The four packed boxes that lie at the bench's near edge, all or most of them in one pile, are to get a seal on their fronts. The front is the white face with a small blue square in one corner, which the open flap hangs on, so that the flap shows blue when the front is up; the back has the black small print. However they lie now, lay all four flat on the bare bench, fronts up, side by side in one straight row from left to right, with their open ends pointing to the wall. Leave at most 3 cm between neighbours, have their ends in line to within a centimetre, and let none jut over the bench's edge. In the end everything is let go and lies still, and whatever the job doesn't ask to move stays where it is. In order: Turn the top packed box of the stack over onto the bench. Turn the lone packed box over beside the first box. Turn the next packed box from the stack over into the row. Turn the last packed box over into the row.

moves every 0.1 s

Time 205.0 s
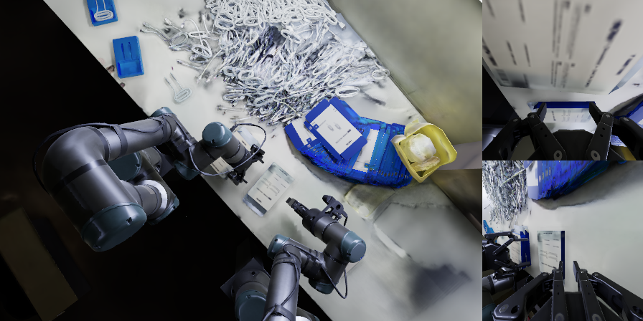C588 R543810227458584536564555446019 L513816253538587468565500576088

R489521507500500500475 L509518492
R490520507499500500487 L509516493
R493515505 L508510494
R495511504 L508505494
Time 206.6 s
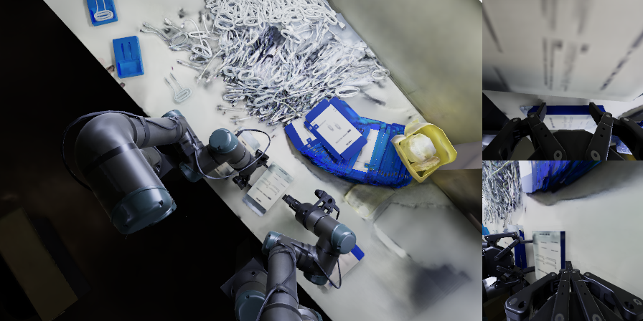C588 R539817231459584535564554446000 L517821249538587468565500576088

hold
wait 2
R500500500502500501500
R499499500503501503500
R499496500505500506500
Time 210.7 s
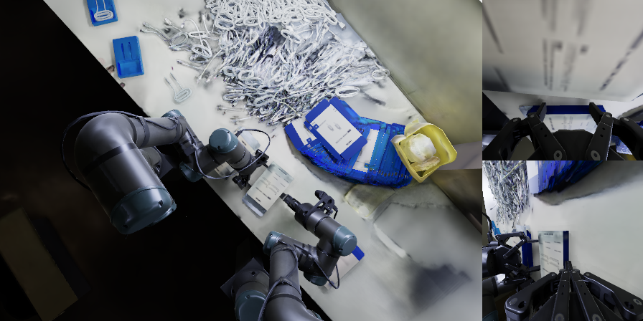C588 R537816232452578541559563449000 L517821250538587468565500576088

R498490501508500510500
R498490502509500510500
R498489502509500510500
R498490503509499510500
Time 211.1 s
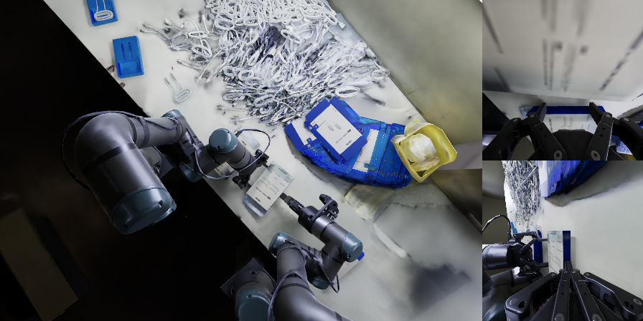C588 R536812233443567548551574457000 L517821250538587468565500576088

R498490503508499509500
R497492503507500508500
R497493502506500507500
R498495501505500506500
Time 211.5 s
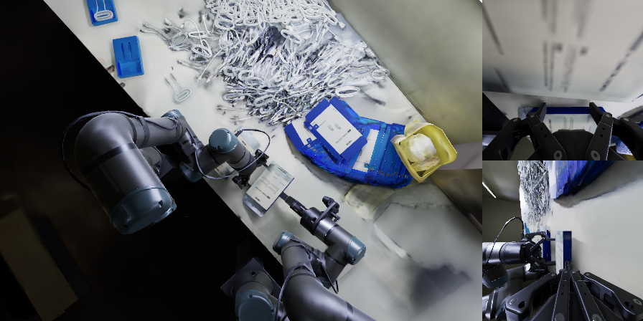C588 R536810234437557554543582463000 L516821250537587468565500576088

R499497500503500503500
hold
hold
hold
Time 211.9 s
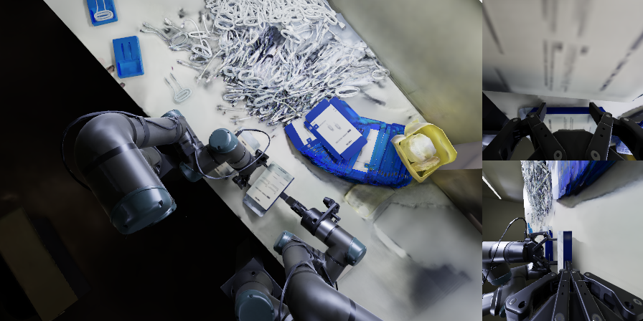C588 R536809234437555555542584465000 L517821250537587468565500576088

hold
R500502500500499501540
R500503499500499501540
R500503500501500502539
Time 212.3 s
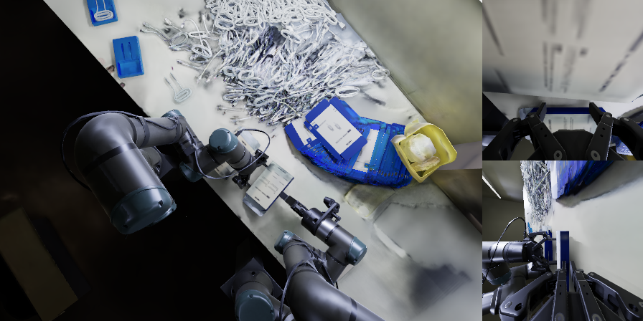C588 R536810234436554554541584465018 L516822250537587468565500576088

R499501500502500503527 L501499498
R496495502503500504516 L502498498
R494490504503500504500 L502498498
R492486506503500504500 L502498499
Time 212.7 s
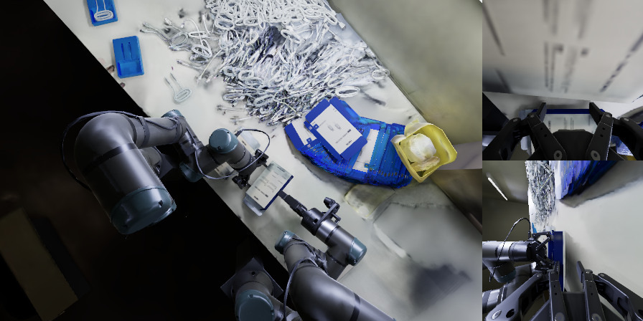C588 R535808235434549557538587468040 L516822250537587468565500576088

R491486507503500504500 L502498499
R491486507503499504500 L502498499
R491487507503500504500 L502498499
R492489506502500503500 L502499499
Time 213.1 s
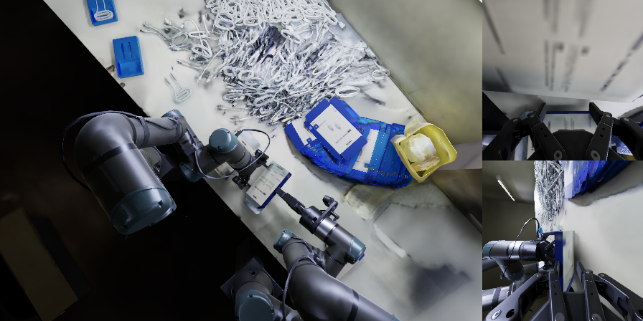C588 R532803237432544558533590472040 L517821249537587468565500576088

R492490506
R496492503
R499494500
R499500501497500496500
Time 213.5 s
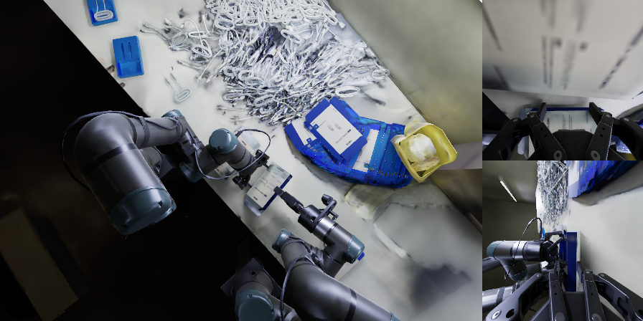C588 R531801238431543558533590472040 L517821249538587468565500576088

R496504504493500491500
R492508507489500486500
R491509507487500484500
R493508506490500487500
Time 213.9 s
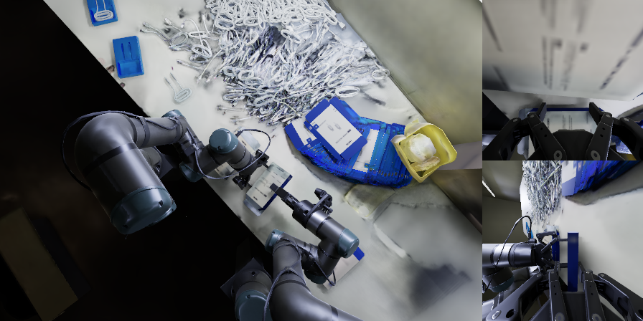C588 R528803240440561551547579460040 L517821249538587468565500576088

R495505504492500491500
R498503502496500496500
hold
hold
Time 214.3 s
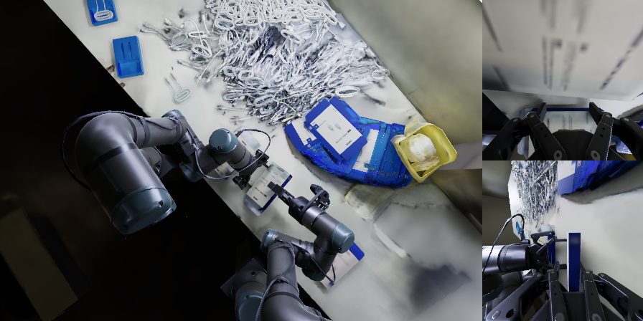C588 R527805241443567548551574456040 L517821249538587468565500576088

hold
hold
R502501498501500500460 L498493502
R504504497501500500460 L496487504
R506503495500500500461 L493476509
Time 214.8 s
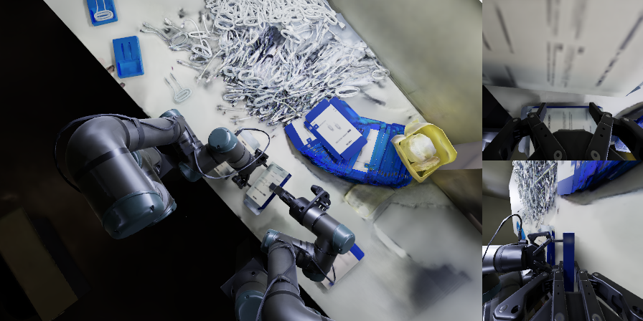C588 R528805240443567548551574457022 L516819250537587468565501576088

R506500494500500500476 L492472510
R508488492500500500480 L492470511
R510480491500500500480 L494473509
R513471489500500500480 L495480507
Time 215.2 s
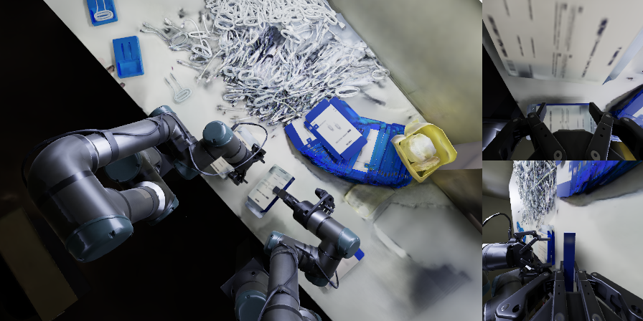C588 R531801237443567548551574456020 L513809253537587468565501576088

R514469489 L497484506
R510478492 L498492503
R504490497 L500495502
hold
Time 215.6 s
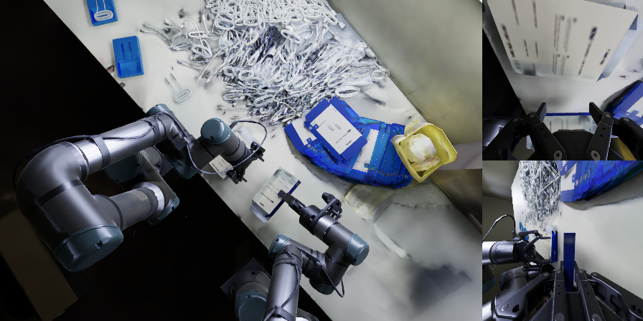C588 R534794235443567548551574457020 L512806255537587468565500576088

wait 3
R507496492495506505490 L490498509502501502500
R514492484491512509490 L479497517503502503500
R525485474485519515490 L461495532506504506500
R529482470483522517490 L451493540507505507500
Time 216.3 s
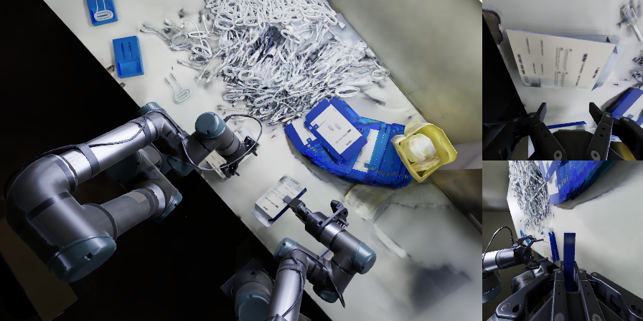C588 R539791229443566548534573440020 L503805262532590470567500574088

R533479468480525519490 L443495547508506508500
R532480467480525519490 L443497548508506508500
R532480467480525519490 L448501544507506507500
R532480467481525519490 L453503538507505507500
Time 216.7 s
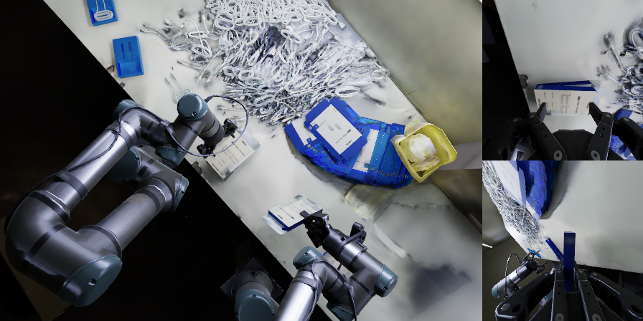C588 R551785217442564550495558419020 L484804278521595477573500569088

R532481467481525519490 L467504528505504505500
R532483467481524519490 L475504520504502504500
R531486466480524520490 L488502510
R531489465480524520490 L494501504
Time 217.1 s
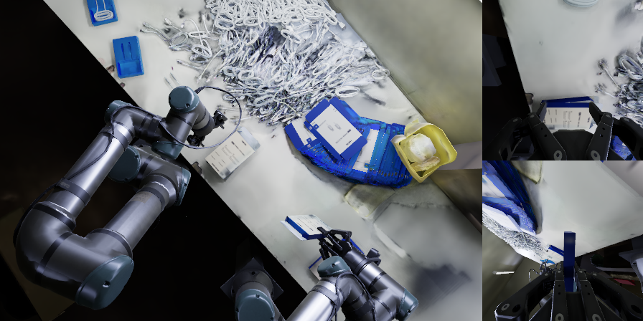C588 R562779204442563552458531415020 L476805285517597481574500567088

R531493464480524520490
R530495464480524520490
R529498464480524520490
R529500464480524520490
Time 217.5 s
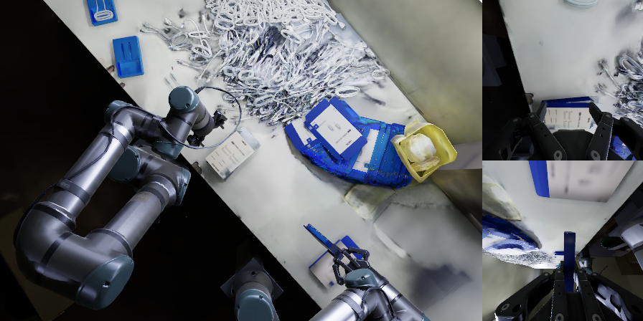C588 R573777191442561554430497429020 L475805285517597481574500567088

R529504463480523520490
R529506463480523521490
R527510462480523522490
R527512462480523522490
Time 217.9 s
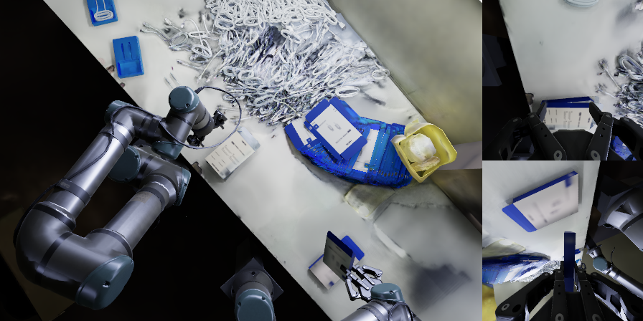C588 R583780178442559556418462457020 L475805285517597481574500567088

R526515461480523522490
R526517461480523521490
R526519461480523521490
R526519461480523522490
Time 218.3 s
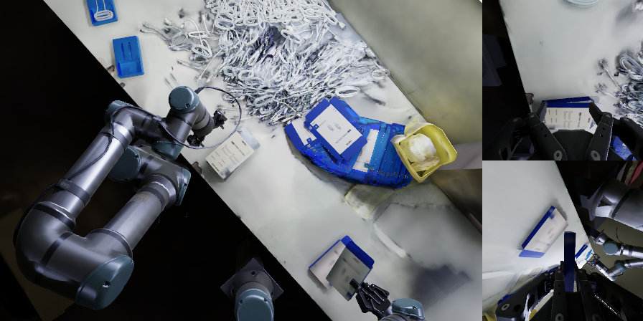C588 R592786164443558558425434493020 L475805285517597481574500567088

R526519461480523522490
R526519461480523522490
R525523463481522521490
R524526464482521520490
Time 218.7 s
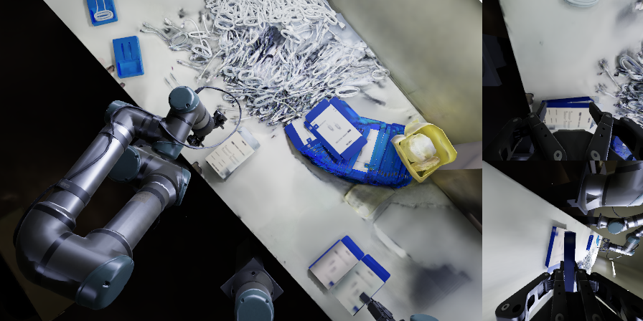C588 R601793151444557560449419530020 L475805285517597481574500567088

R516532475487514514490
R510534485492508508490
R502531495498502503490
R500526497
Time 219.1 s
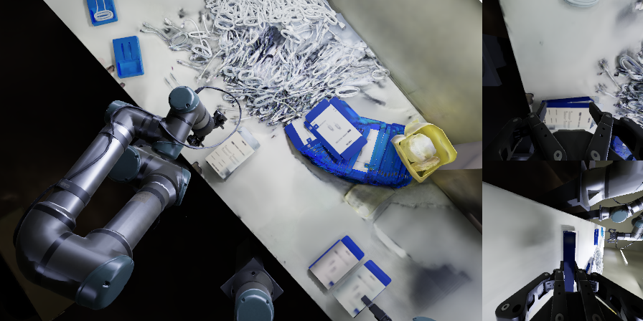C588 R605804145444557560461418542020 L475805285517597481574500567088

R499515499
R500507500
hold
hold
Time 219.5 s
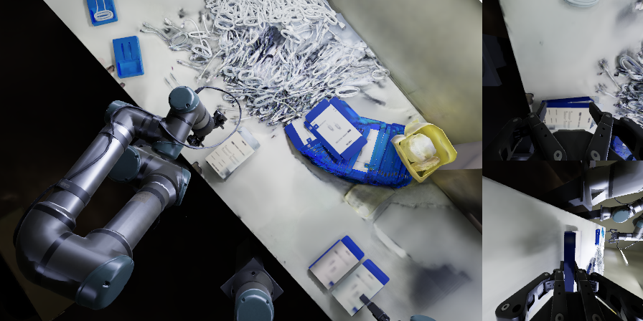C588 R605807145444557560461418542020 L475805285517597481574500567088

R499503500500500500535
R499506500500500500535
R500510500500500500535
R500511500500500500526
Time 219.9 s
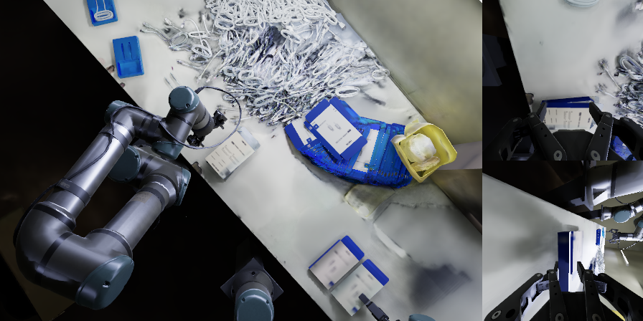C588 R604809145444557560461418542046 L475805285517597481574500567088

R501510499500500500514
R502508497
R506505493
R510502489
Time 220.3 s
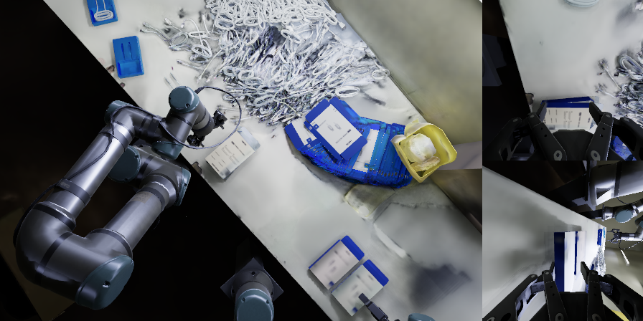C588 R606812144444557560461418542055 L475805285517597481574500567088

R513498485
R515496484
R511477487501499498500
R507458492502497497500
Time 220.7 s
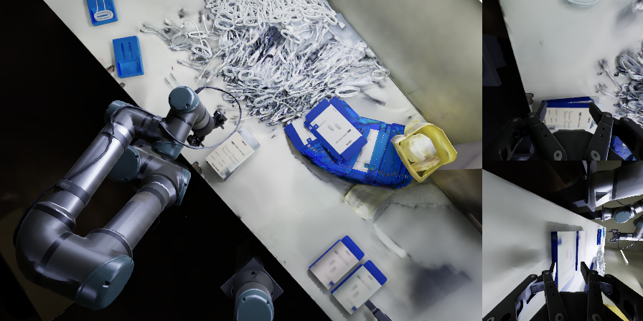C588 R610808139444557561461418541055 L475805285517597481574500567088

R488453514510490489500
R473463533516484482500
R459475550521479477500
R459478551521479476500
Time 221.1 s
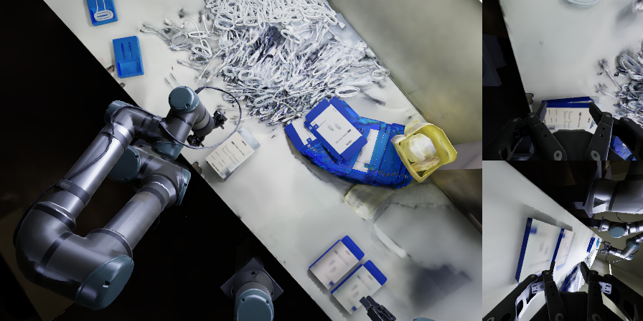C588 R600795151444557561438423515055 L475805285517597481574500567088

R458481552521478477500
R457481552521479477500
R457482552520479477500
R458482551521479476500
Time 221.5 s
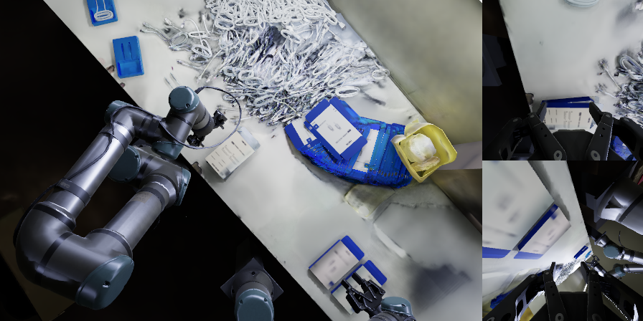C588 R585789170445557561419445478055 L475805285517597481574500567088

R458483551521478476500
R457484551521478477500
R456488551521479477500
R456491550521479477500
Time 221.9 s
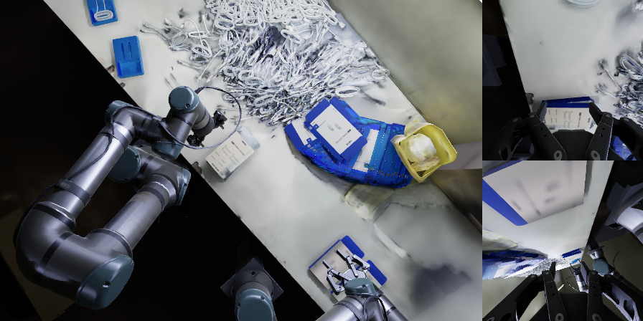C588 R570784188445557561419479446055 L475805285517597481574500567088

R455496549521479477500
R454498549521478477500
R453504548521478477500
R453507548521479477500
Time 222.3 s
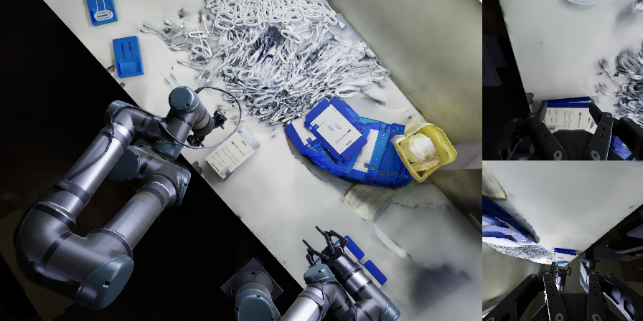C588 R553784206445557561436518425055 L475805285517597481574500567088

R452512546520479477500
R451514546520479478500
R451517545520479478500
R452519544520479478500
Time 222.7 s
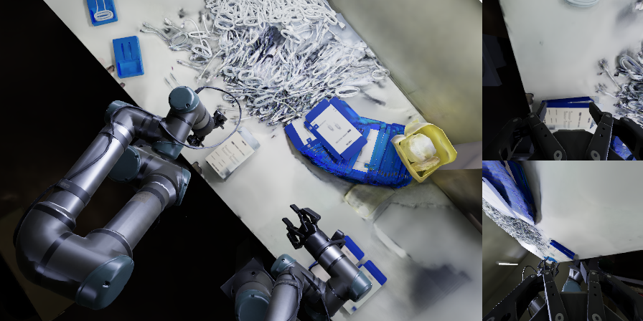C588 R536789223445557561467553422055 L475805285517597481574500567088

R451520544520479478500
R450521545520479477500
R450521545520479478500
R451521545520479477500
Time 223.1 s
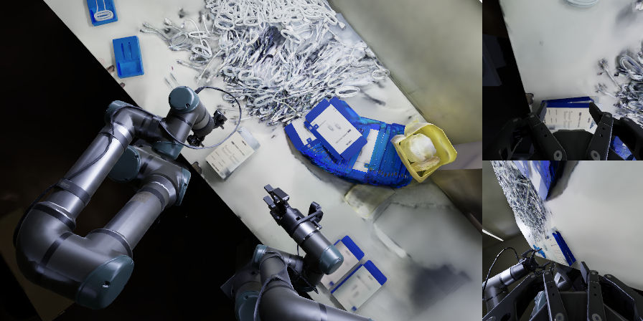C588 R518796239445557561505575434055 L475805285517597481574500567088

R455519542518480479500
R459517539517482481500
R470512529513487486500
R477509522510491489500
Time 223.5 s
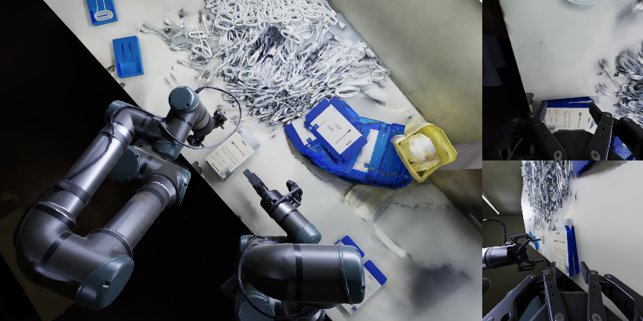C588 R505802252445557561534582454055 L475805285517597481574500567088

R489504510505496495500
R495502505502498498500
hold
hold
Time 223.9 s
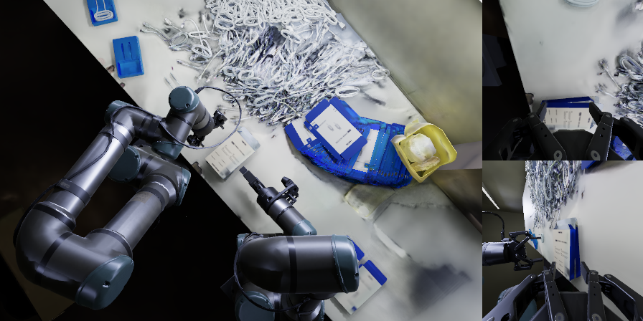C588 R503803254445557561538582457055 L475805285517597481574500567088

hold
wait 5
R496506505 L503510498
R491512510 L505521495
R486519515 L509529490
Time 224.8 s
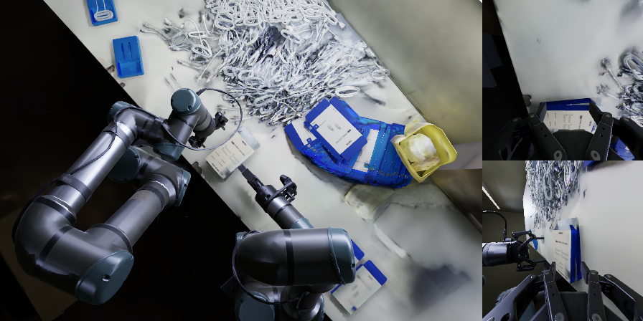C588 R501805256446557562538582458055 L477810284517597481574500567088

R485521515 L511529488499501500500
R487520514 L513519486
R488517512 L513510485
R493510507 L513501484
